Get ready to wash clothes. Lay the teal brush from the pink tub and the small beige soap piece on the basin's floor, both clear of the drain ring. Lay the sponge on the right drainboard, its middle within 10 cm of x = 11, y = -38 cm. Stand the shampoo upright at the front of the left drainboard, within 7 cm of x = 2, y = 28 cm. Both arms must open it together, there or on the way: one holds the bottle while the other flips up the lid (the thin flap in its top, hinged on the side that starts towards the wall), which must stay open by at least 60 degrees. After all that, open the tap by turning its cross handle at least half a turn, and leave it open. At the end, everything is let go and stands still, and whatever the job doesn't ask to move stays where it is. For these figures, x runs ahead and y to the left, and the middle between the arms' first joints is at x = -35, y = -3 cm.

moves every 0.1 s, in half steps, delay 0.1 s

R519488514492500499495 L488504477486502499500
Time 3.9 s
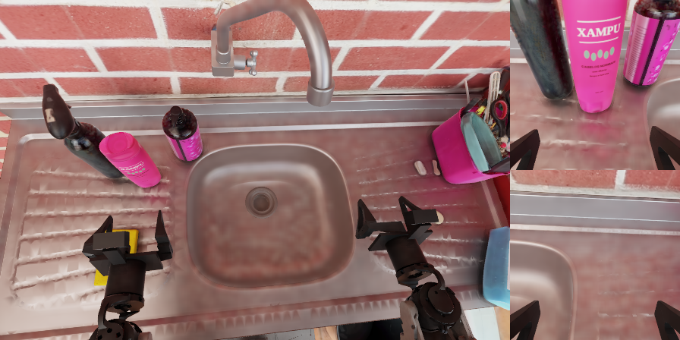C571 R585643282495538592600497507089e590629124 L459641272491537592600500510089e478629114

R538476525484500501495 L472508453470506499500
R553460539482500500490 L463508441464506499500
R551450542486500499494 L457502442466506501500
R543456540484498499491 L467504445466508499500
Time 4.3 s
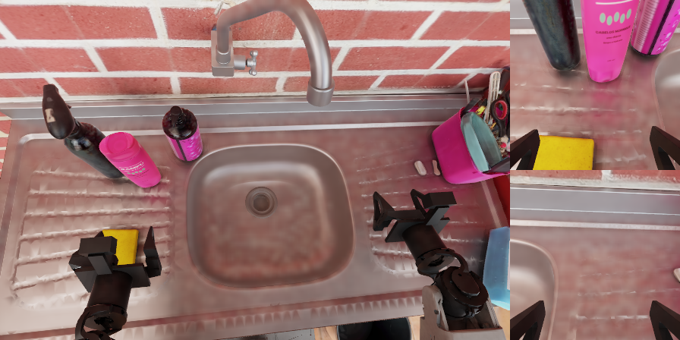C571 R593640286496548587600497506080e594632132 L454644263494555583600501507089e473628112

R543460538482498500495 L467504443464508499500
R547458538482500500491 L463506443464508499500
R547458540484500499494 L461508440462510501500
R551462538480498496491e772420587 L462528449462510501500e202382507
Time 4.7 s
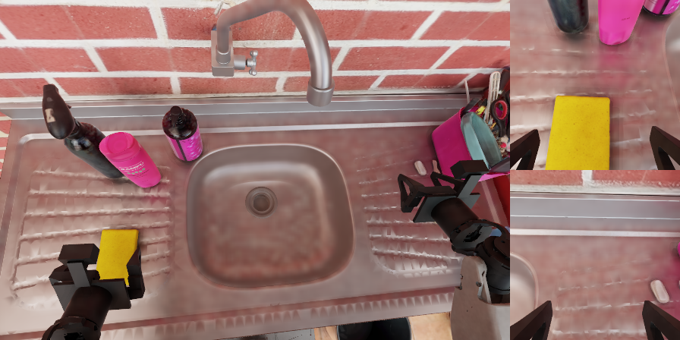C571 R602632294495557582600499506068e604634145 L449645255498570572600499504089e458625109

R563466537472496496494e796388601 L464550451458512500500e223384521
R576460547466498495491e807360624 L468548455462510503500e253388527
R590450554460498495494e811332643 L469542461466508503500e281394530
R601440561456498492491e813302661 L473536468472506504500e307400532
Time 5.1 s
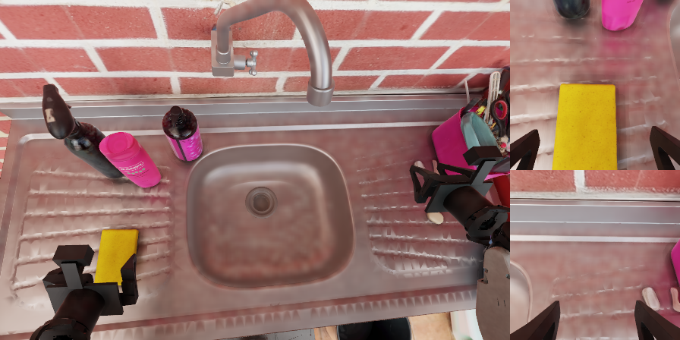C571 R605629297494560580600501507056e625629152 L448647252500575566600498502089e437618109

R613436566451498492494e815270671 L476528474478506504500e333408532
R625430569447498491491e810238681 L480518480484504505500e359416532
R617436560451500490495e783240665 L483512485488504503500e383426530
R631428565447502489500e763230667 L487506491492502503500e405438528
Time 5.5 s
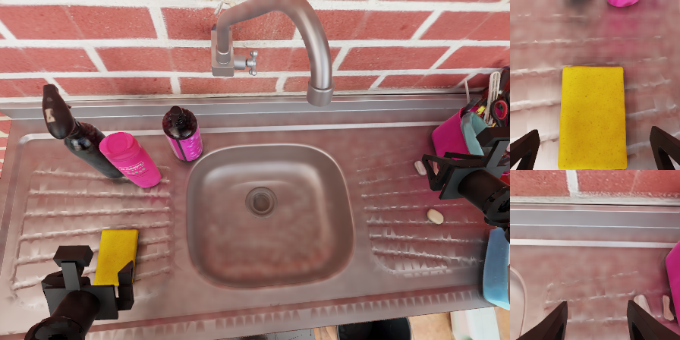C571 R609626302491565576600502509045e643621161 L446650249501580559600498500089e419608112

R622434557453504488494e738236651 L490502497e428450526
R635428562449504488494e718230653 L496498502
R626432553455506488500e693238635 L496496504
R617436544461506489500e673248617 Le456464518
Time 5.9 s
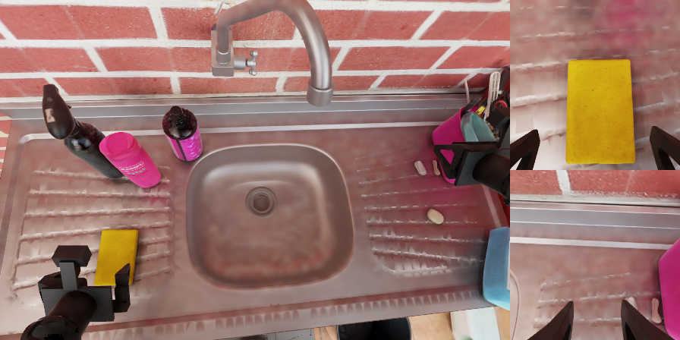C571 R613623306490572569599503512037e659608171 L444651248500582557600501499089e406600116

R626432549459508488500e651256615 Le444452525
R615438540463508489500e630270597 Le441450529
R623442545465508489496e609288592 L492496503
R623448547467508489500e587310582
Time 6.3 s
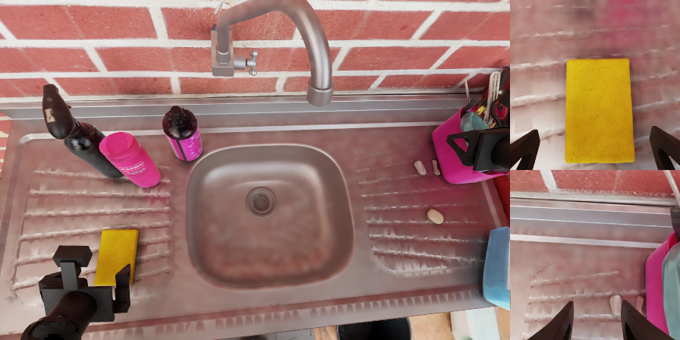C571 R619620310490579561599503512036e672592181 L444651248500582557600501499089e400594119

R621454546471508491500e570330572 L504502498e460462523
R603458537479508492500e556356555 L502502498e453454528
R586470529487508493500e541386536
R562484521492506495500e528416522 L492496505
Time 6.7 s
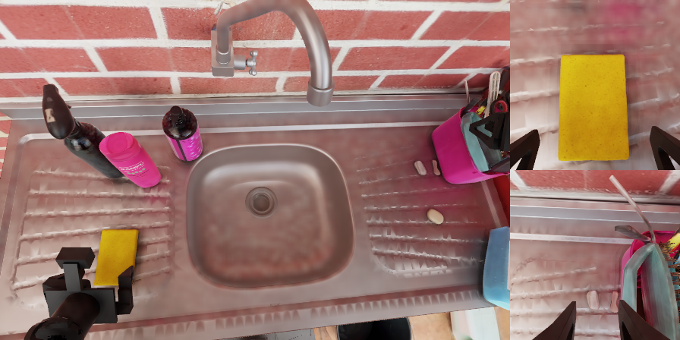C571 R631617315494586551600501510033e680574189 L445651248501582557600500499089e396591121

R539498515e515448511 L502502498
R517504509 L506504497e472472518
R506512503 Le470468522
R502520498
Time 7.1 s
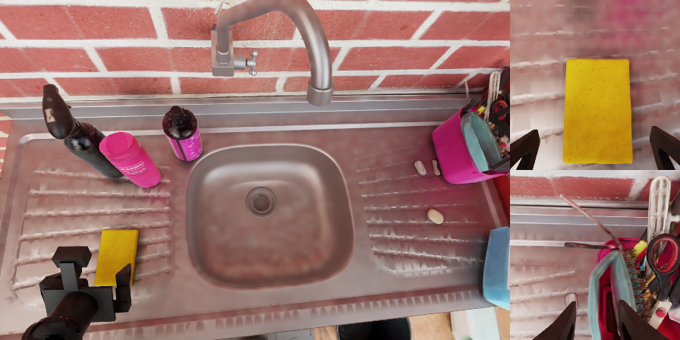C571 R639615319497587550600499507033e683563192 L445652248501582557600499500089e394589123

R502524498e506480504 L496496504
R502522498e505476506
R498510498
R505484508 Le489486507
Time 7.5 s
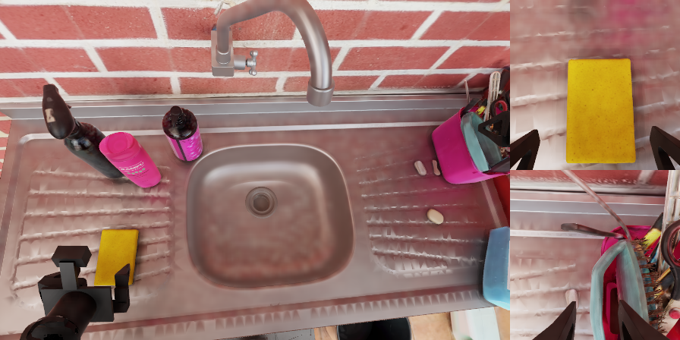C571 R639622317496588547600500508033e684562193 L444651248500582557600500499089e391586124

R501488506 Le489488507
R496506496
R495510494
R496508496
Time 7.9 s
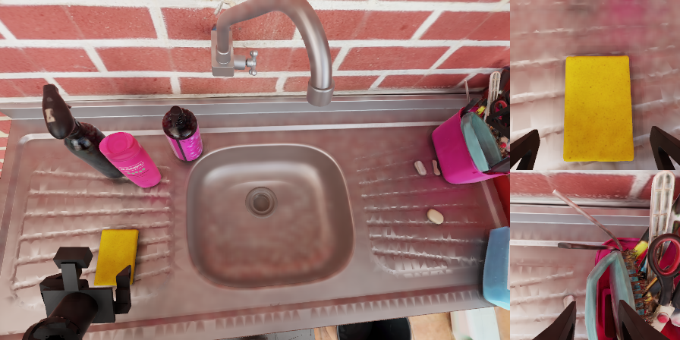C571 R640618319496587550600500508033e684560193 L444652248501582557600500499089e390585125

R496504498
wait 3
R496518496 L505518514500502500500
R493534493500498500500 L510536529500506500500
R489546491 L505542535
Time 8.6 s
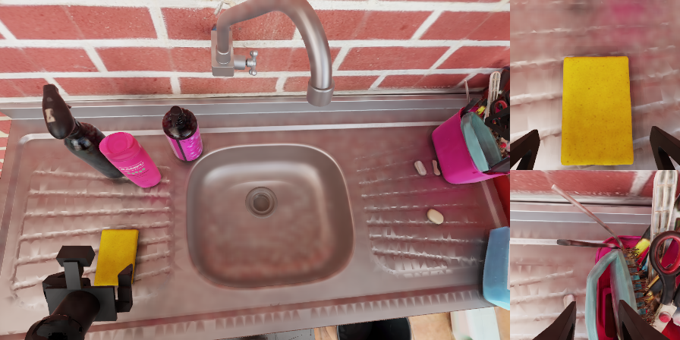C571 R640619319497587550600499508033e684561193 L445654249501583556600500498089e391586127

R485548491 L495534534
R492528495e500496504 L496518518
R496522502e501492506 L503520510
R501512508 L503524510
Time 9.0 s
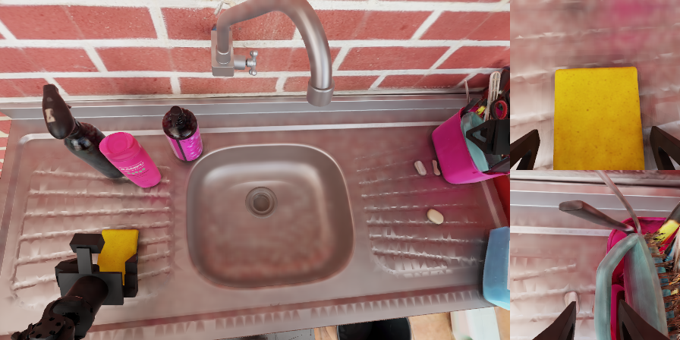C571 R637630316496588548600500509033e683563193 L445660254501582557600501497089e392591131

R505506514 L503526512e505514512
R503510506 L499514510e501506512
R496516502 L499504506
R496516502
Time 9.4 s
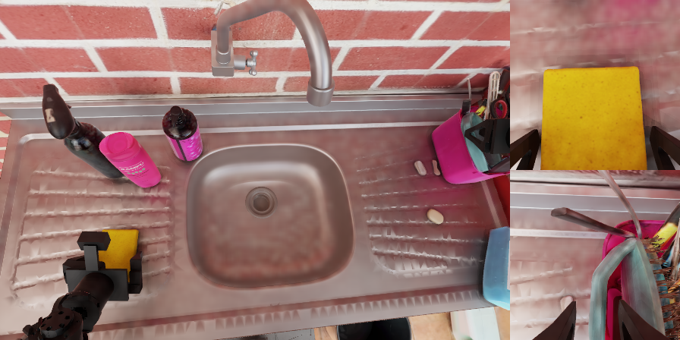C571 R638631318496587549600499509033e683563194 L446664255502582557600500497089e393593132

R500514504e499496506
R498516502e499494506
R500508504
R503492514
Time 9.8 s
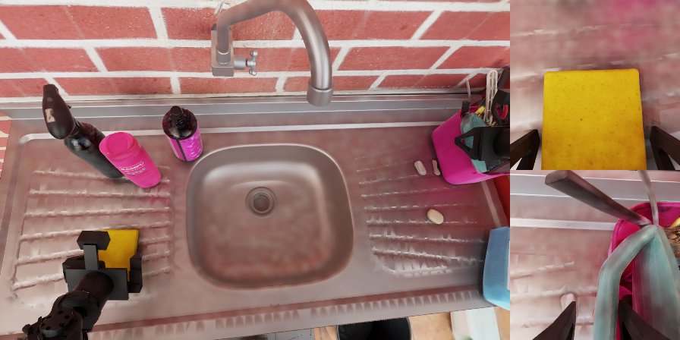C571 R637637316496588548600500509033e683564194 L446664255502582557600500497089e393593132

R501496508502498500494 L500500500500500500494
R501496506502498500494 L500500500500500500494
R500496504502500500488 L500500500500500500488
R500496504502500500488 L500500500500500500488
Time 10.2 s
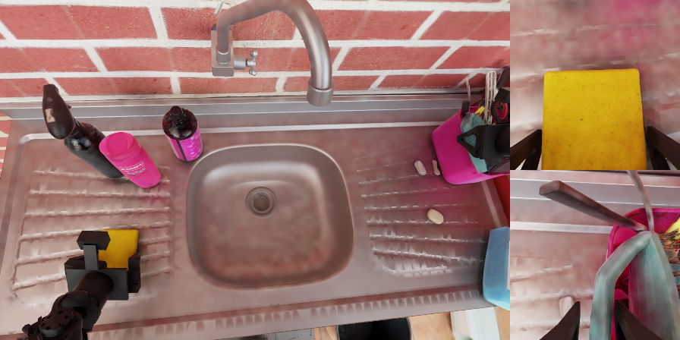C571 R638636317496587548600499510025e683564194 L446664255502582557600500497081e393593132

R500496504500500500488 L500500500500500500488
R502496504500500500490 L500500500500500500488
R500496504500500500491 L500500500500500500488
R500496502500500500493 L500500500500500500488
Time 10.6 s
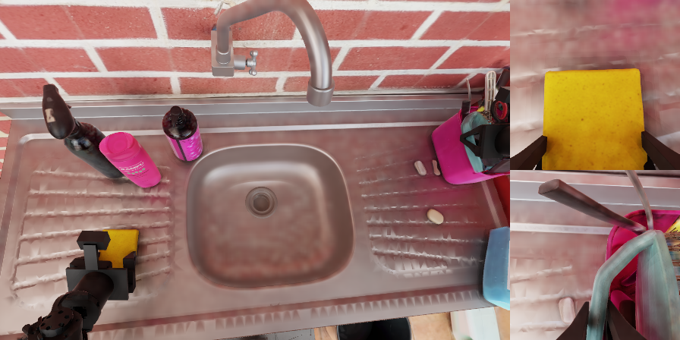C571 R638636318496587549600500509012e683564194 L446664255502582557600500497064e393593132

R500498500500500500493 L500500500500500500488
R500500500500500500495 L500500500500500500494
R500500500500500500495 L500500500500500500494
R500500500500500500504 L500500500500500500494
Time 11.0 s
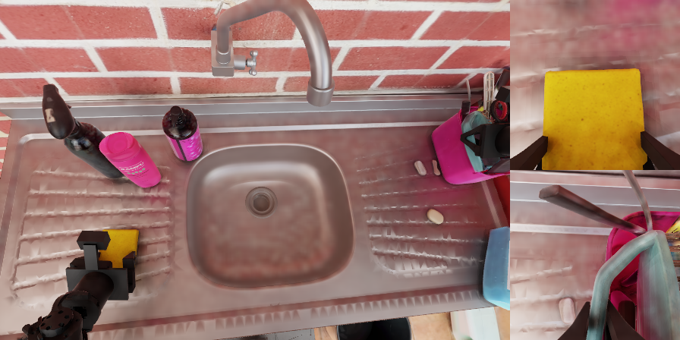C571 R638636318496587549600500509012e683564194 L446664255502582557600500497063e393593132

L500500500500500500504
hold
hold
L517468511
L532434521
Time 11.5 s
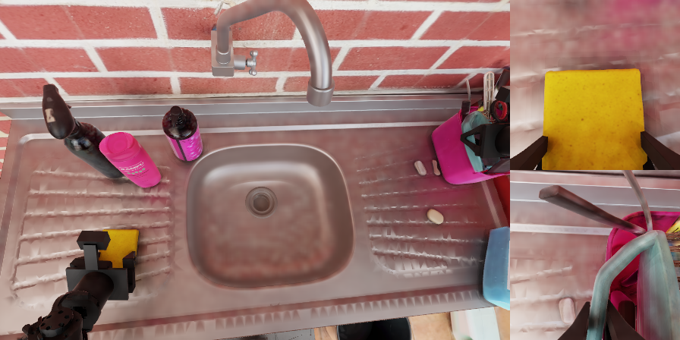C571 R638636318496587549600500509012e683564194 L445664255501583556600500497063e393594133

L556430529502504498500
L568446530504508496500
L574478522502510498500e514532543
L575490518500510498500e514532545
